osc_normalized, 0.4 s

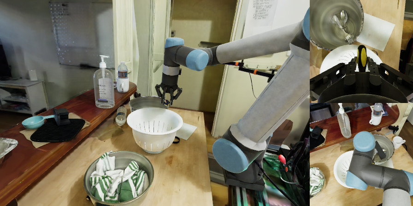R 366 -138 218, 6 -15 -99, -100 -2 -6, 28. Camera 267 619 517, 19 -91 -38, -97 -23 4

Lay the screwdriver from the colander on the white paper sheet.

[-0.234, -0.502, -0.288, -0.380, -0.069, 0.491, 0.99]
